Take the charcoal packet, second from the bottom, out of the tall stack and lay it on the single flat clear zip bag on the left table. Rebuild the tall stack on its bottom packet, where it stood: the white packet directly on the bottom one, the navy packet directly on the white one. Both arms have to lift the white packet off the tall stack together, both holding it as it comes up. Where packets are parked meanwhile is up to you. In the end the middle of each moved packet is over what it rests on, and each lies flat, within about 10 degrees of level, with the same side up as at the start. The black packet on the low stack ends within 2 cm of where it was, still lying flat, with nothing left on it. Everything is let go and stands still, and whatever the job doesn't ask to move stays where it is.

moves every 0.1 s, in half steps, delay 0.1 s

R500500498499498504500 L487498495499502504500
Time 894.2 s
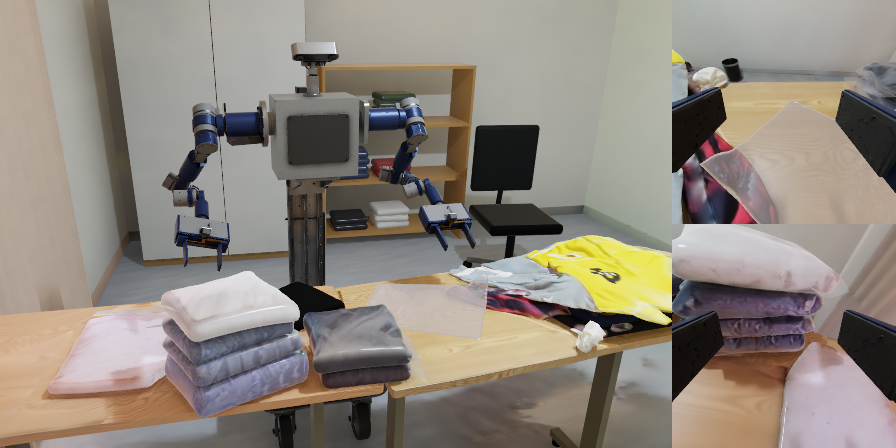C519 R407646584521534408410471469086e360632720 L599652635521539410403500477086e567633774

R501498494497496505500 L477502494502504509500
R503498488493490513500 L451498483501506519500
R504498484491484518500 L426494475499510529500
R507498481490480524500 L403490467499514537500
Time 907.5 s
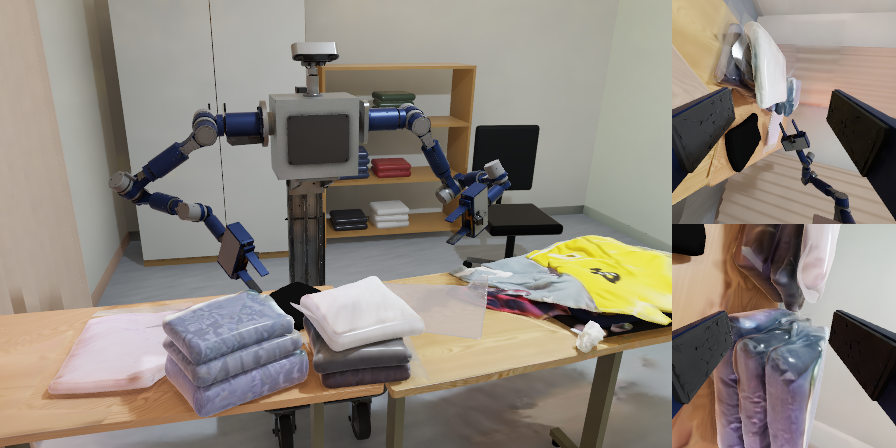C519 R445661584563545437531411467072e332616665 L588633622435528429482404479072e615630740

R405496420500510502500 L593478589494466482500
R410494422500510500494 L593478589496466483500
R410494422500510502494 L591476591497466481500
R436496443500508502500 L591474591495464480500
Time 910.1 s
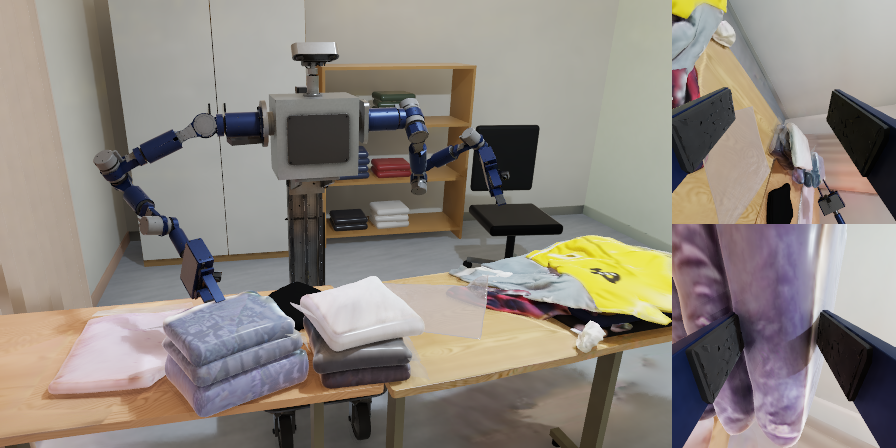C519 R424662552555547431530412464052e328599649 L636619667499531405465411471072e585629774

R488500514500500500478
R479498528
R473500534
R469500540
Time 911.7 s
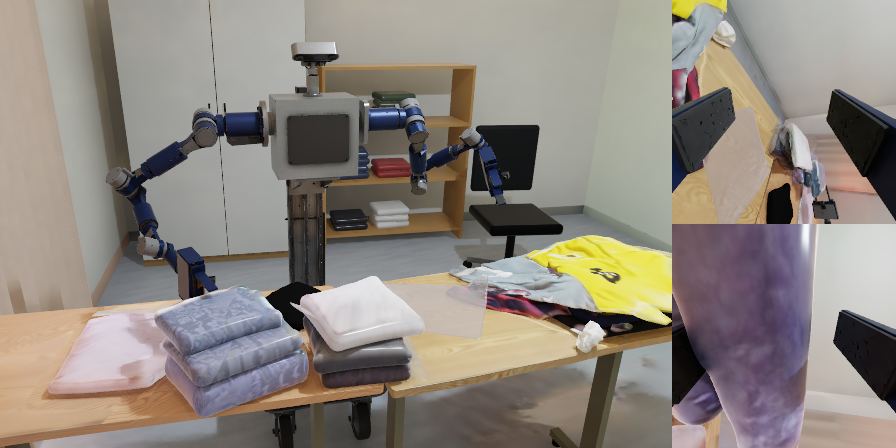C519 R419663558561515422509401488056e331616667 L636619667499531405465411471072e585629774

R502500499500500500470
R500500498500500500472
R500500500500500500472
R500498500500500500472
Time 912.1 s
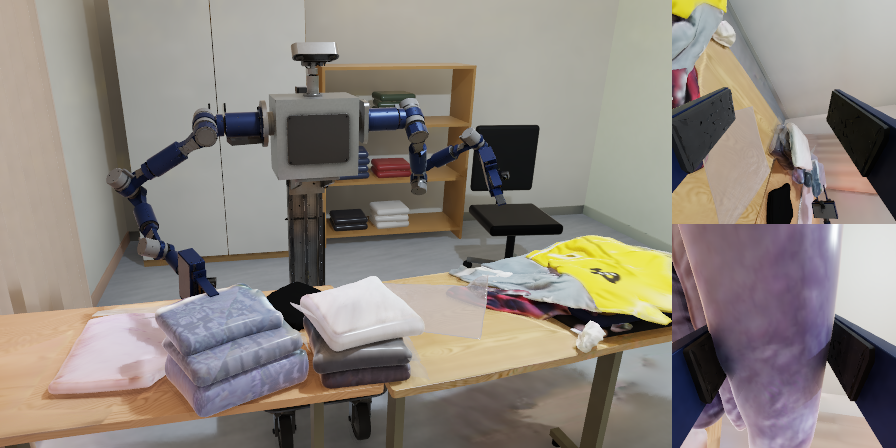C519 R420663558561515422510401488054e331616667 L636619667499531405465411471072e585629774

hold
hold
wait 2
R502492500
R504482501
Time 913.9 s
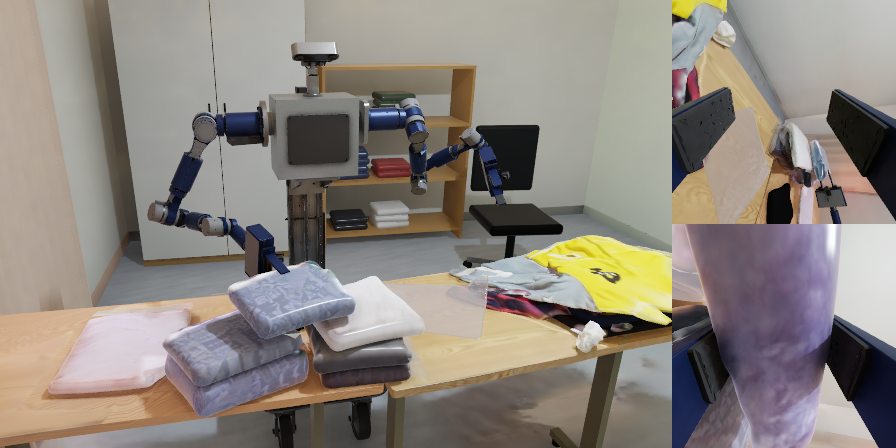C519 R470647560558521421511402482051e369640667 L636619667499531405465411471072e585629774

R629492505512506503490
R629490505510504502490
R623492504510504502490
R618496505510504502490
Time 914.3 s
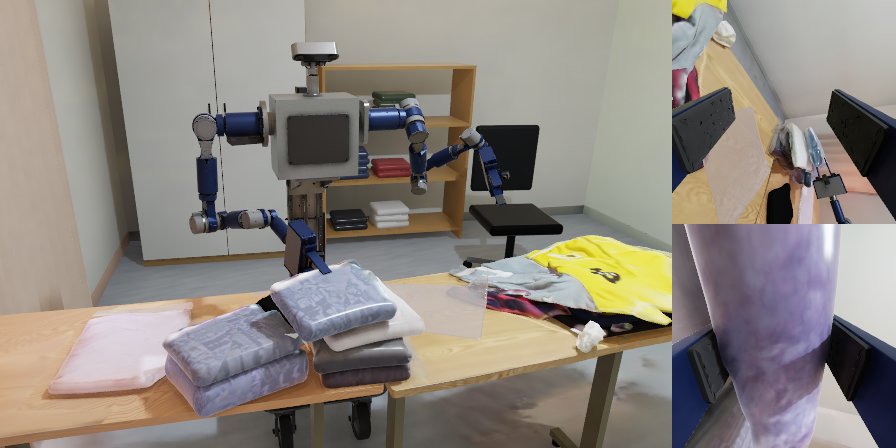C519 R497647561553529421513404474051e402643669 L636619667499531405465411471072e585629774

R594500505508504502490
R569506503506502501490
R537518501
R515524500
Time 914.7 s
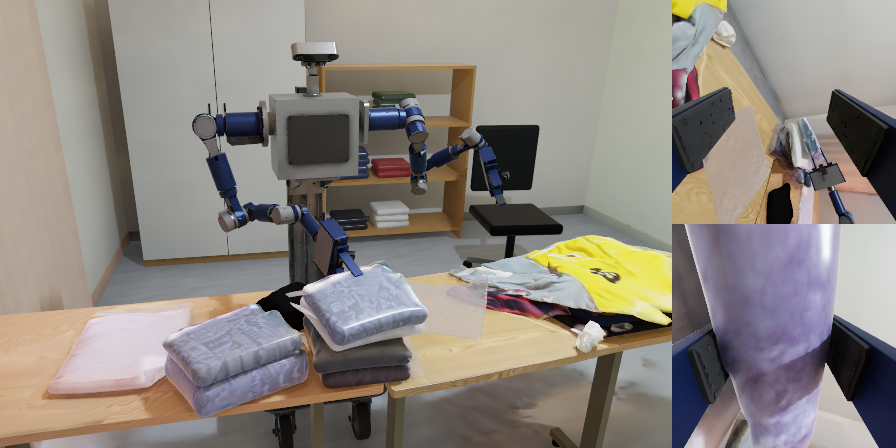C519 R515649562551534421514406468051e423638671 L636619667499531405465411471072e585629774

R504524499
R500522500
R500514500
R500510500
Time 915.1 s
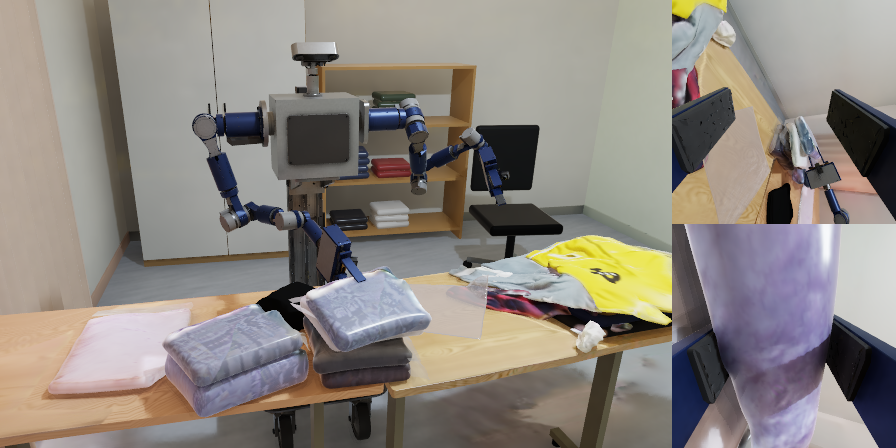C519 R516653562551534421515406469051e424638672 L636619667499531405465411471072e585629774

R500506500
hold
hold
hold
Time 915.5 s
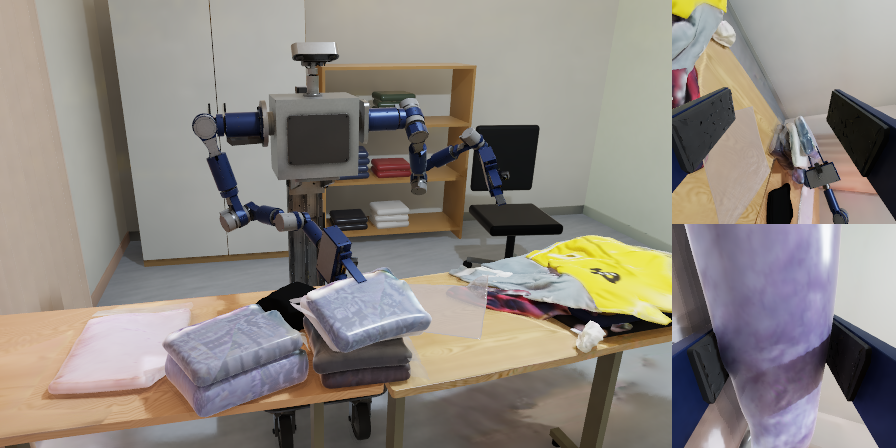C519 R516653562551533421515406470051e424638672 L636619667499531405465411471072e585629774

R500500500502502499517
R500498500504502499517
R500494500505500503507
R500496502511500507500
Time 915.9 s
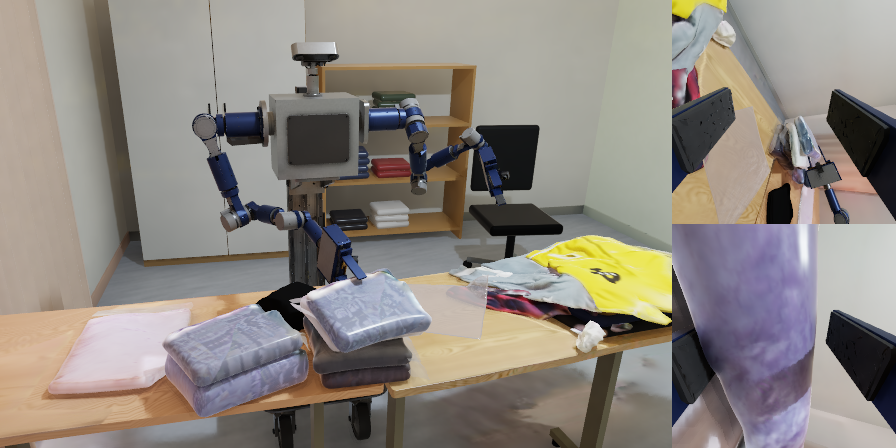C519 R516652561551535421514406467068e424637671 L636619667499531405465411471072e585629774

R494494509510500509500
R489494518509500506500
R477494535507500504500
R466494551
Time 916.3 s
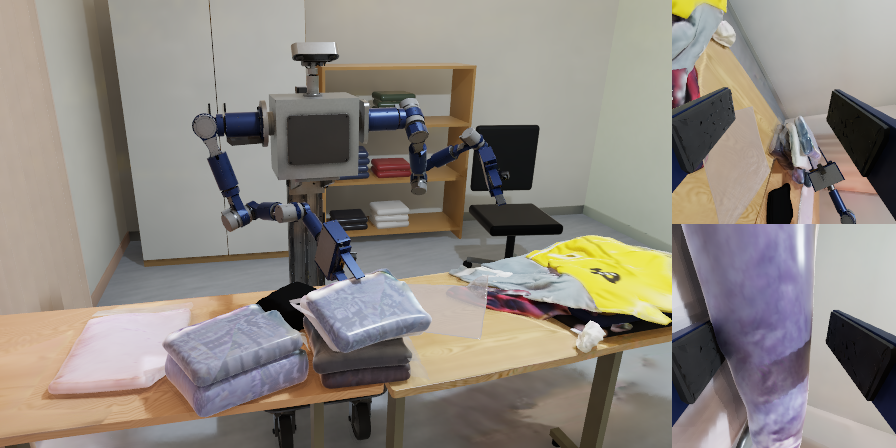C519 R514651565549542424518409462068e424637672 L636619667499531405465411471072e585629774

R463494559
R460494560
R454500559
R449502555500498502500
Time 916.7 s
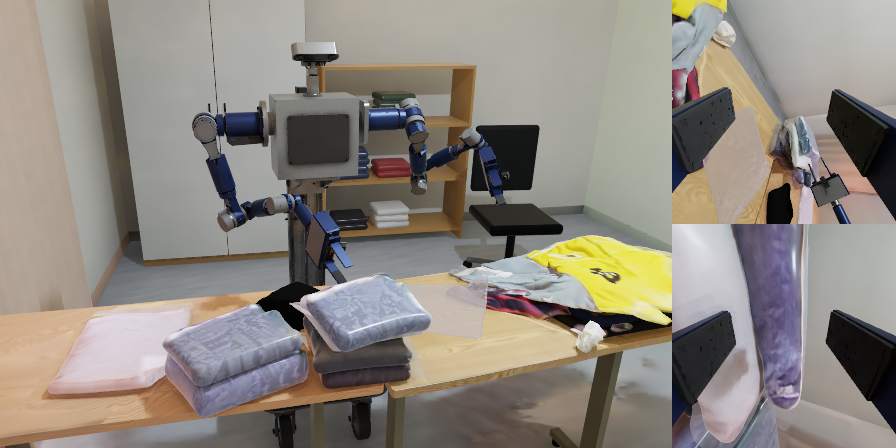C519 R505650579549543424518410461068e414642682 L636619667499531405465411471072e585629774

R424510541501492504500
R400520529501488504500
R384526518499486504500
R377528514499484506500
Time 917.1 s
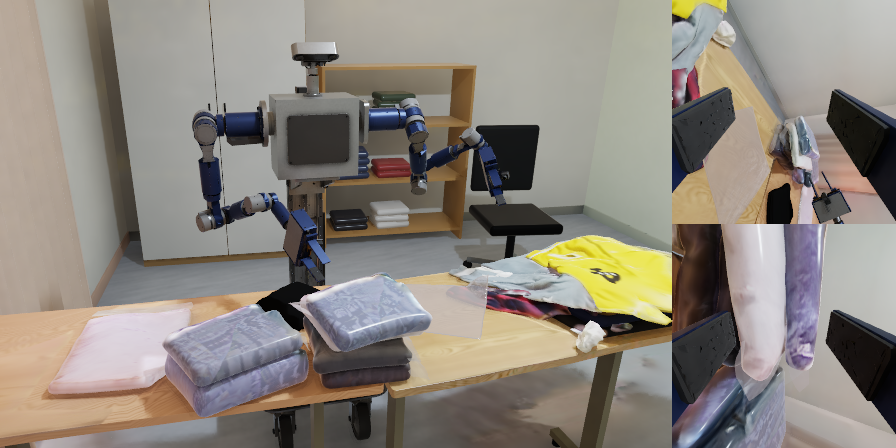C519 R488652585554543428522410462068e395645684 L636619667499531405465411471072e585629774

R375530514498482508500
R373530511498482508500
R375530504500486506500
R377530496500488506500
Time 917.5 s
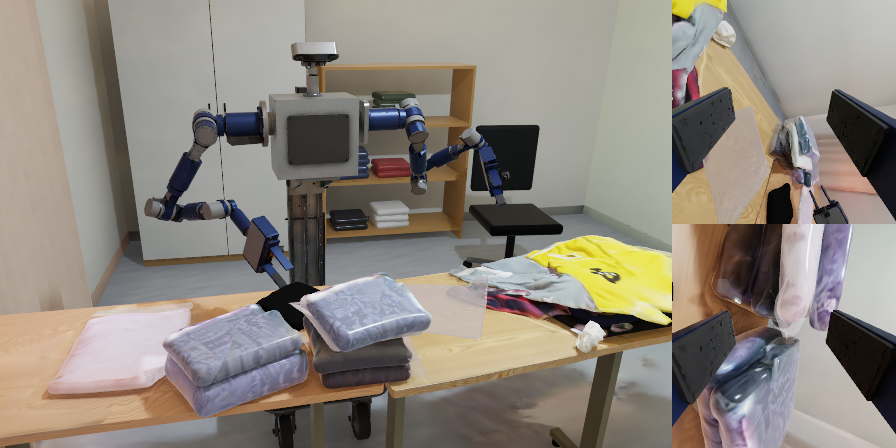C519 R462658588561545435529411466068e355636677 L636619667499531405465411471072e585629774

R388532470499496504500
R397534443499504504500
R403532428500508502500
R405532420500510502500
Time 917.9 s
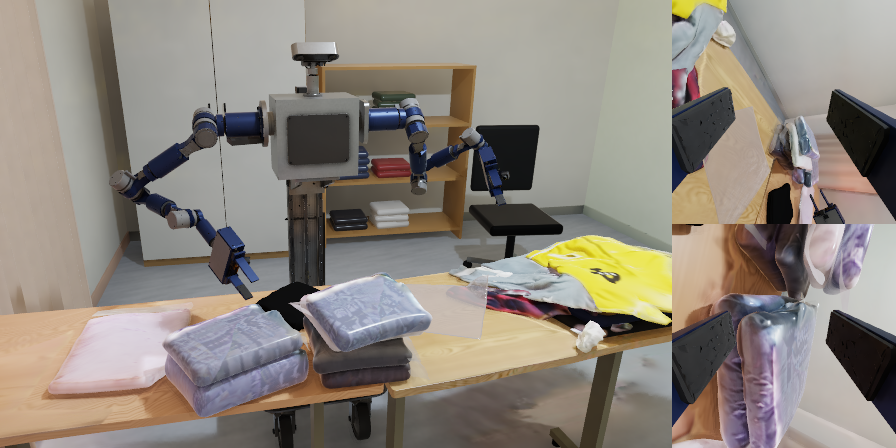C519 R438665580561546435531411467068e332617669 L636619667499531405465411471072e585629774

R408530421500510502495
R412528424500510502495
R437520447500506502500
R461512466500504502500
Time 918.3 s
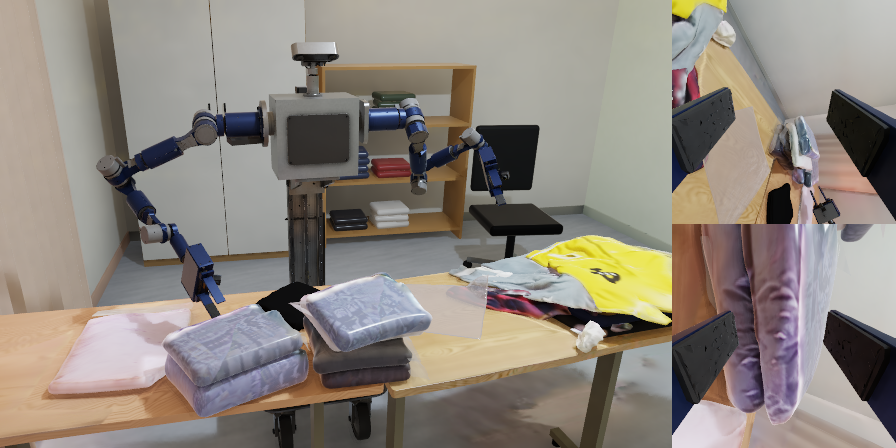C519 R419671564556546431529411464064e326605660 L636619667499531405465411471072e585629774

R485504484
hold
hold
hold
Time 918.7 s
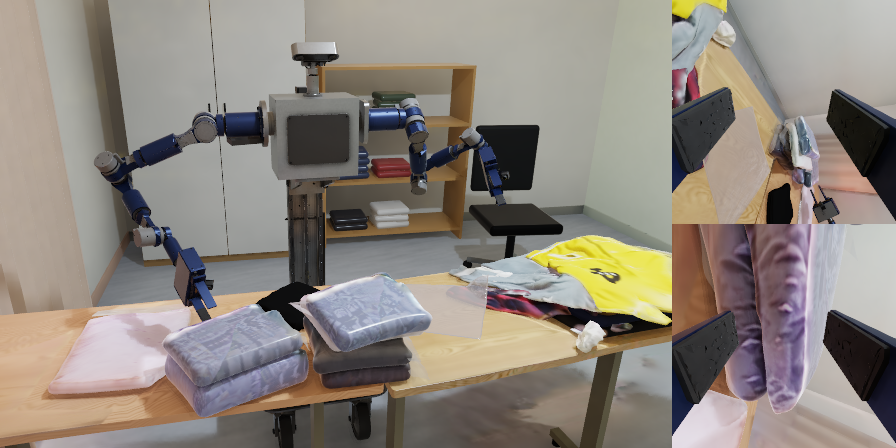C519 R416672561555546430529411464063e326601656 L636619667499531405465411471072e585629774

R508502494
R512504484
R521504474
R527506468
R524502471
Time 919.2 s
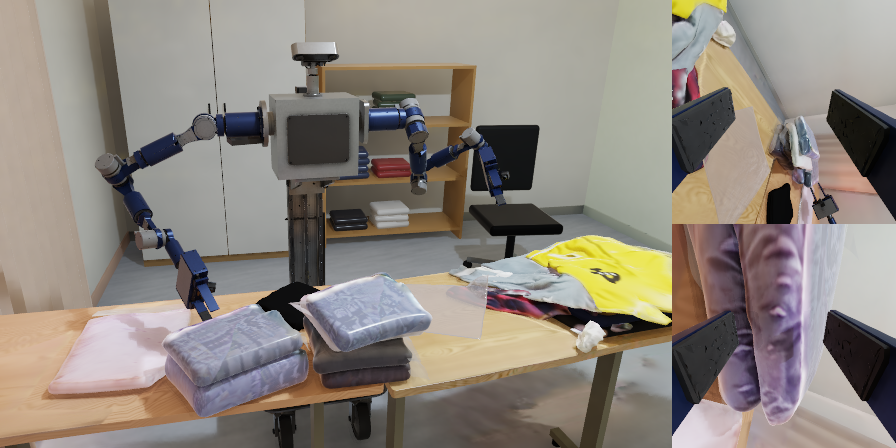C519 R419673557555546430529411464063e328602653 L636619667499531405465411471072e585629774

R518500478
R512500484
R511500488
R508500494500500500466
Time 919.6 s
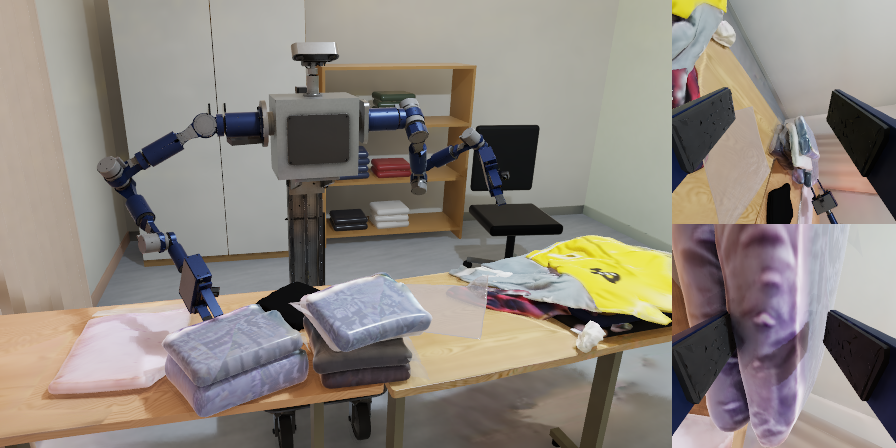C519 R422674552555547430529412464063e331603649 L636619667499531405465411471072e585629774

R503500497500500500466
R500502500500500500481
R502502500500500500482
R493500513500500500482
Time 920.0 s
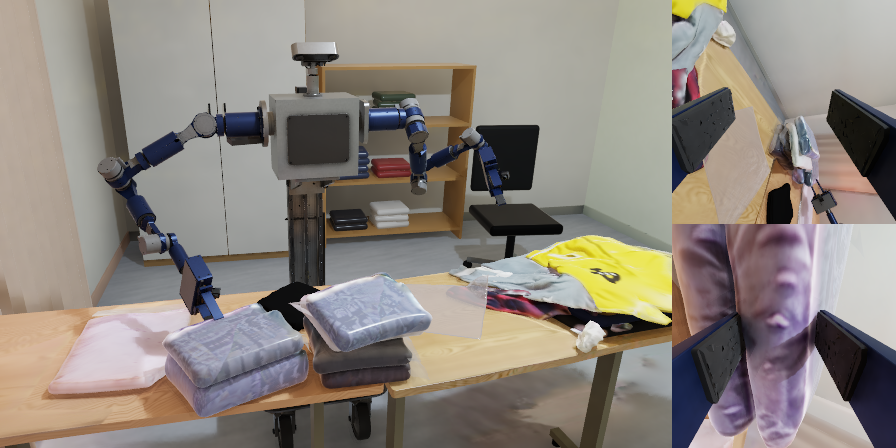C519 R422675552555547431529412463049e331604648 L636619667499531405465411471072e585629774

R484498523
R476500531
R470500538
R472500538
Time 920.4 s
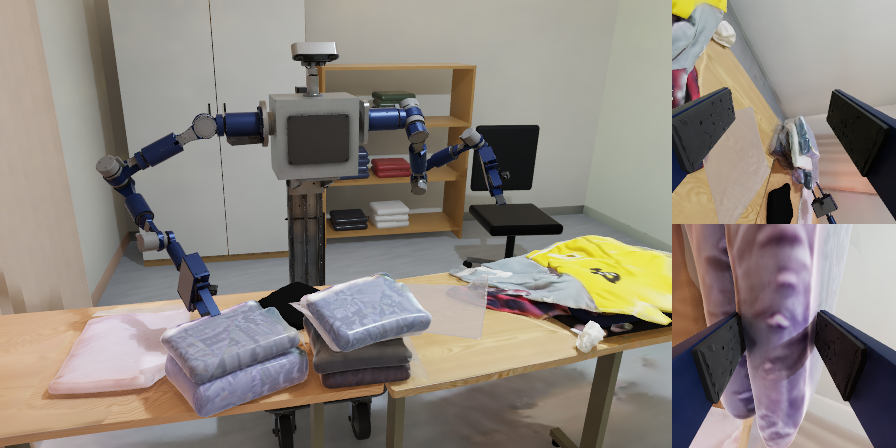C519 R418674557555547430529412464049e328603653 L636619667499531405465411471072e585629774

R475500535
R484502521500500500532
R494502509500500500532
R502504499490500491514
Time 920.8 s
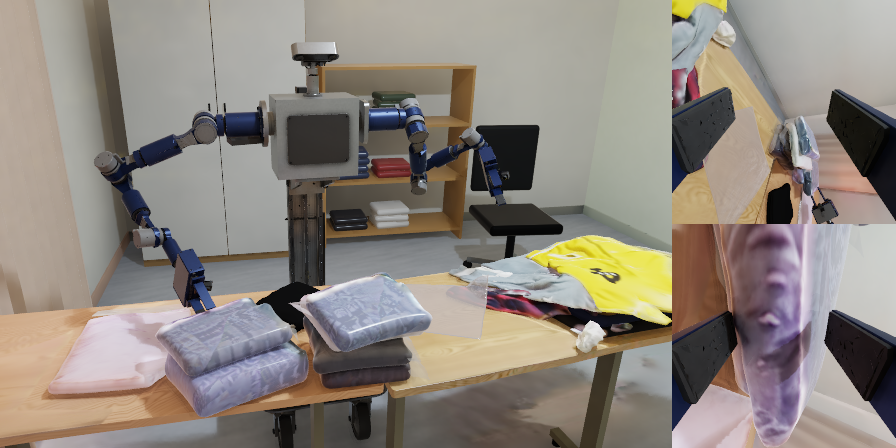C519 R414674563555546430529411464072e325602658 L636619667499531405465411471072e585629774

R508508492481500485500
R514510487476500482500
R517506482471500476500
R519506482483500485500
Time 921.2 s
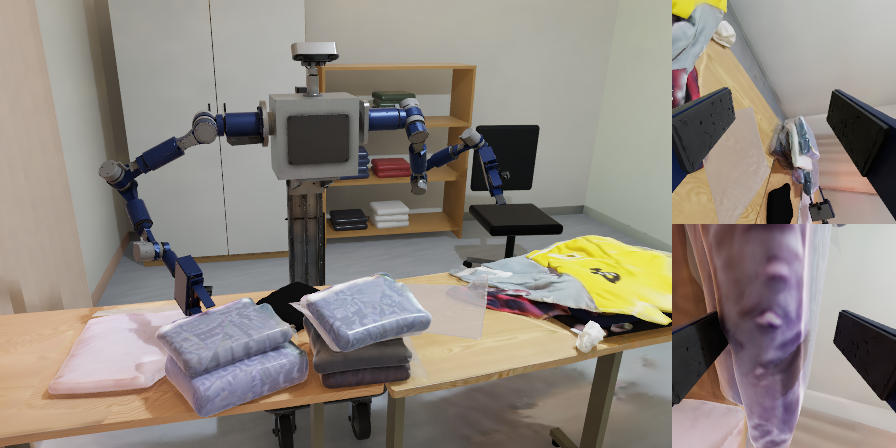C519 R416675560560524423515403481079e329609659 L636619667499531405465411471072e585629774

R521502481
R514498487498500500460
R505500495498500500460
R502500499500500500470
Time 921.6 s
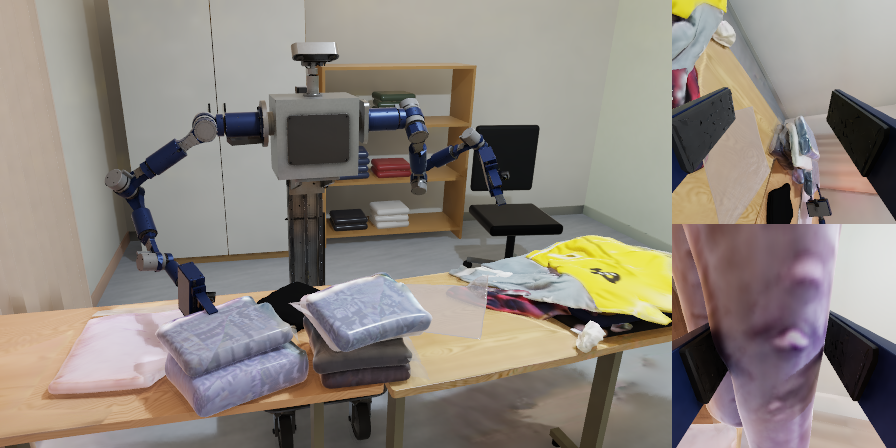C519 R418675557560521423514402483055e333614658 L636619667499531405465411471072e585629774

R502500500500500500473
R500500500500500500473
R500500500500500500473
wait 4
R500492502
R499484504
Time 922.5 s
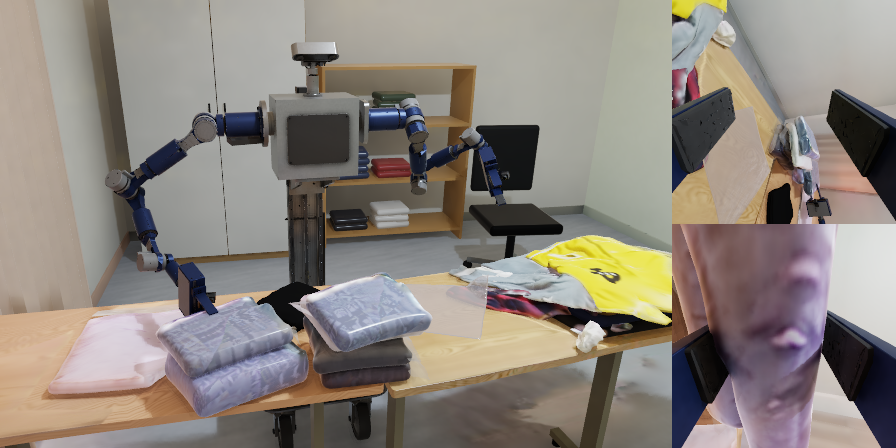C519 R418675557560521423513402483053e333613659 L636619667499531405465411471072e585629774

R498460510
R494442515
R494422525498500500476
R493406535498500500479
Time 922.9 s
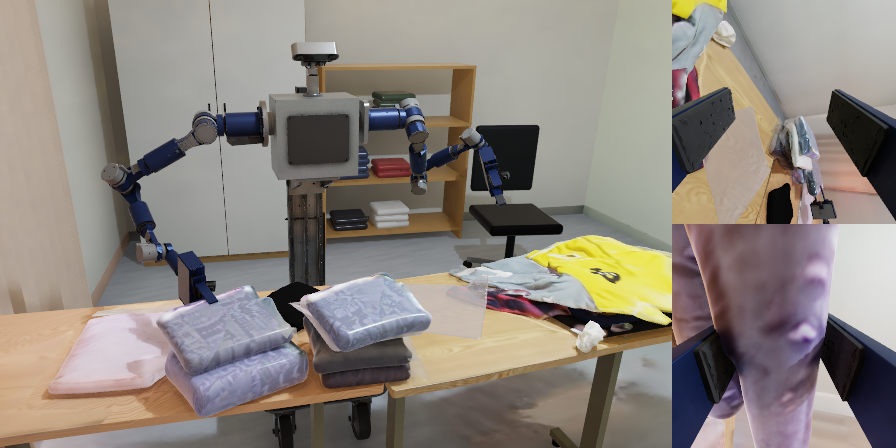C519 R418666560560521423513402483047e328609662 L636619667499531405465411471072e585629774

R495394546497500495479
R497390555495498495480
R514408561497498497490
R531424564497496495490
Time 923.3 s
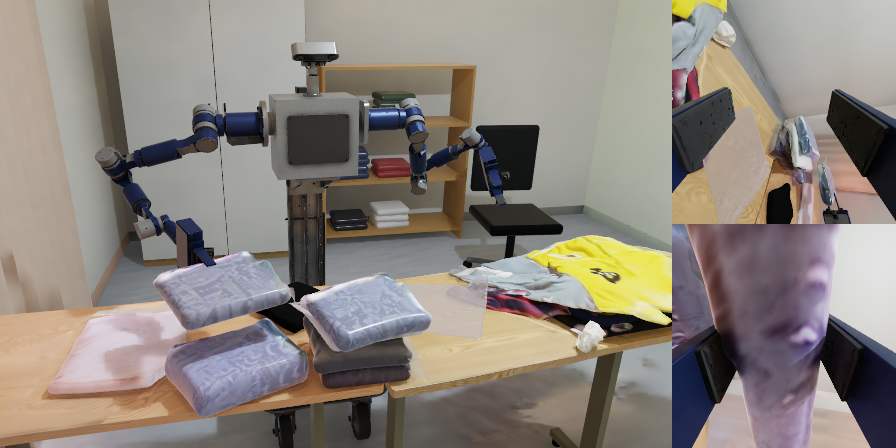C519 R419640571561517423512401488047e322604675 L636619667499531405465411471072e585629774

R560448565499494496490
R585468565498494500490e572610590
R599476564499494498490
R606478564499492498490
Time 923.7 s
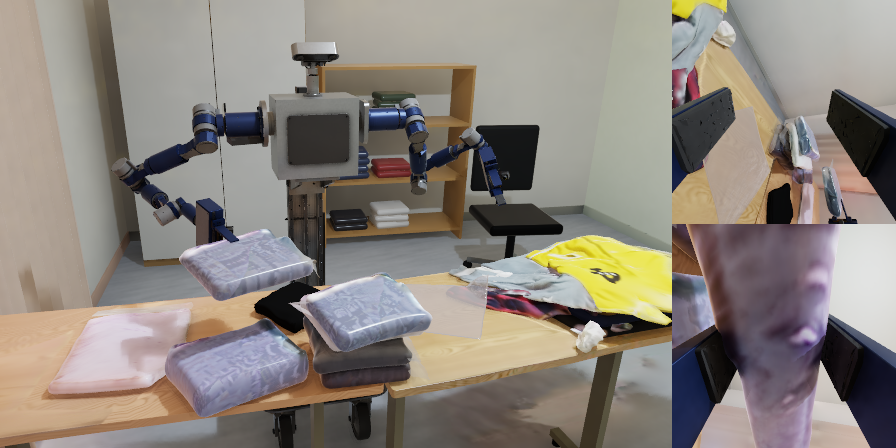C519 R436633586566516426511401489046e332619692 L636619667499531405465411471072e585629774

R606480564500492498490
R606482564500492498490
R608484564499490498490
R610488565499488498490
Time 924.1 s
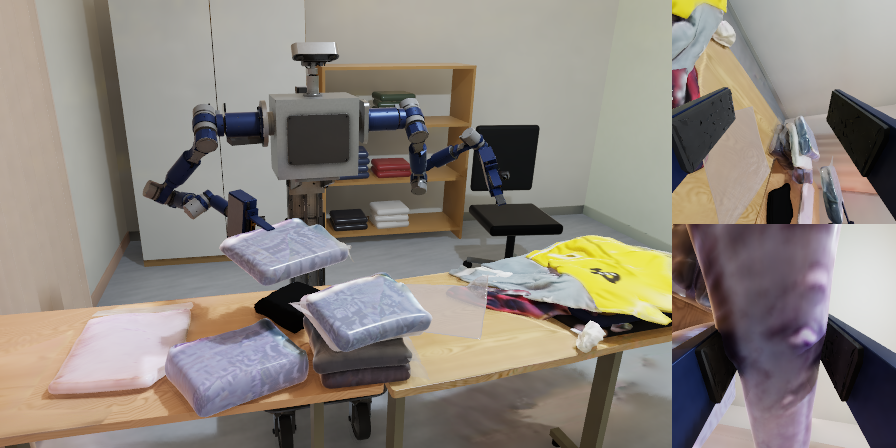C519 R456631599570516431512401489046e352634702 L636619667499531405465411471072e585629774

R609494567500484498490
R609496569502480500490e558520500
R607498568502478500490e555518493
R609498569500478500490
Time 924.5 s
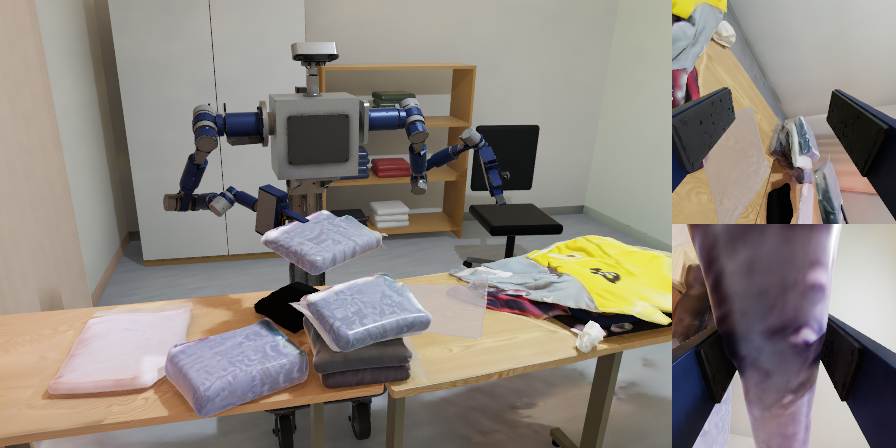C519 R480630614579517441514402490046e368639706 L636619667499531405465411471072e585629774

R609500569500478500490
R609500569500478500490
R605504568502480500490
R603508565502480500490
